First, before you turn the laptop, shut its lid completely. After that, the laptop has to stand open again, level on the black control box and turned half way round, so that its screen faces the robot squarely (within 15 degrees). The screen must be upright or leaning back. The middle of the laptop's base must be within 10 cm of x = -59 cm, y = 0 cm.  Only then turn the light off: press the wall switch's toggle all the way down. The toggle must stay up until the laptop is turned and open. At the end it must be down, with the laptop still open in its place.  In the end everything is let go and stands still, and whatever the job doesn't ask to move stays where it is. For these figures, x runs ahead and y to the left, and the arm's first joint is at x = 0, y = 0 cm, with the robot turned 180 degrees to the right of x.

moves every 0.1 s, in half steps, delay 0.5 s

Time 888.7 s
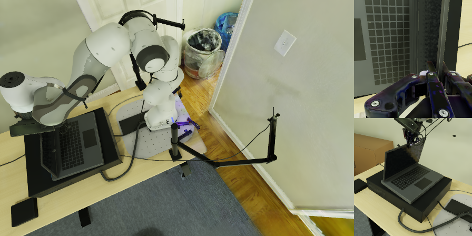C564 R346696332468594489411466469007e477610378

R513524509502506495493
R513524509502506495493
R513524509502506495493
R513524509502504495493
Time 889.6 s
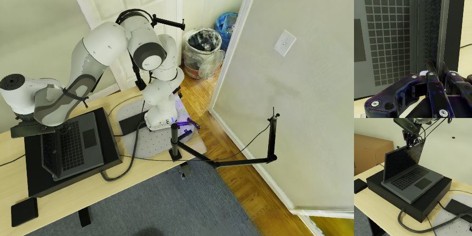C564 R345698332469594489411467469007e474610380

R512524508502502495493
R512524508502502495523
R512524508502502495523
R513524509502502495522
R518526505504498494513
R519526502504496494505
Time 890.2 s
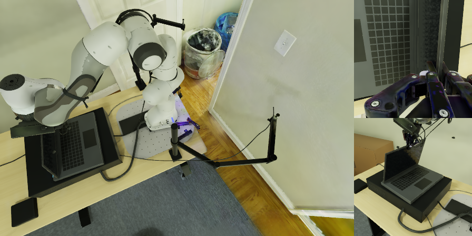C564 R345698332469594489411467470008e474610380

R518524501502496495500
R514518502
R510510502
R504502500
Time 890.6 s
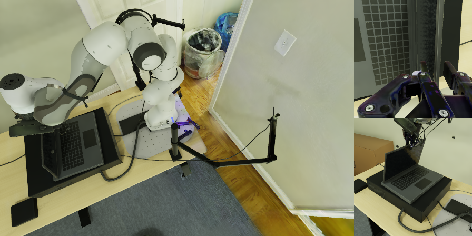C564 R345698333468594490410467472027e474610380

hold
hold
hold
R483492492501498497500
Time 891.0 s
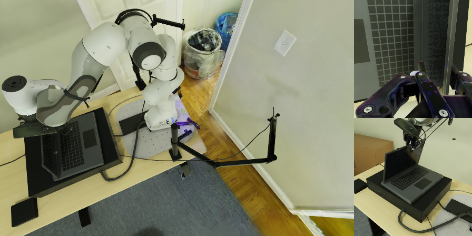C564 R347701333470595490409469471030e474610381

R463488486502496495500
R444484477501496493505
R428482471497498488505
R417486467493502484500
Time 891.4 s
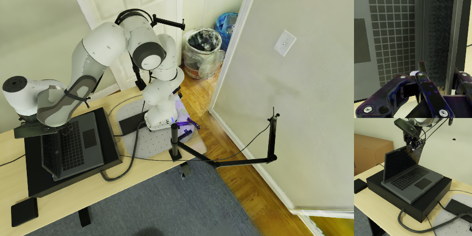C564 R347701333471595490410469471030e473610381

R411492464494504481500
R408498463494504481500
R411502464495504485500
R420504468496504486500
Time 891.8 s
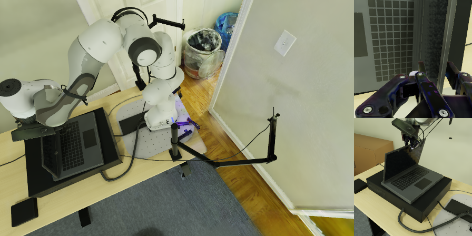C564 R344700332471596495411471466033e467611385

R437504474496506491500
R446502478498506495500
R452500480498506496500
R457496482499506498500
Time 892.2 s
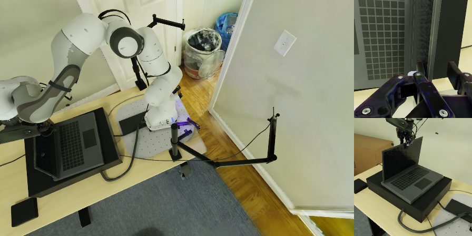C564 R335698329479598496409479465035e450617395

R458496484499506498500
R459496483499506498500
R460498485500506500500
R459498483
